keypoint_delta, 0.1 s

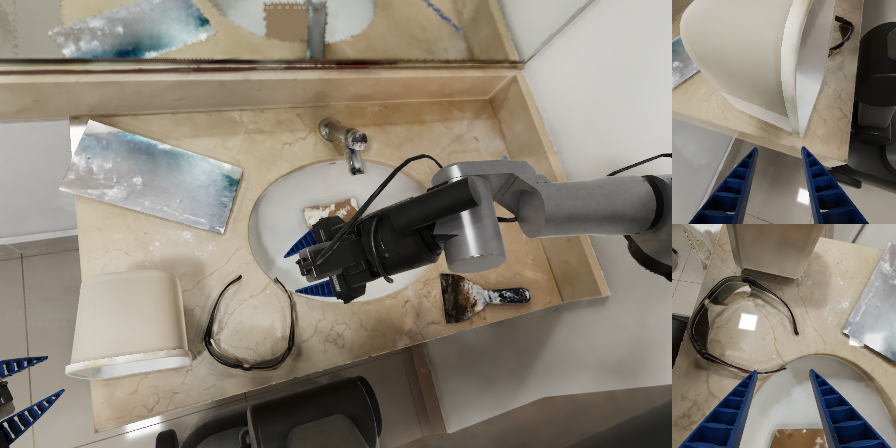R 128 625 129, -56 82 -13, -37 -11 92, 52. L -189 634 -26, 61 66 43, 53 6 -84, 43. Camera 718, 28 91 31, 96 -29 0

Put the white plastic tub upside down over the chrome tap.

R477489486475482497484485491 L497473534496513460509514478
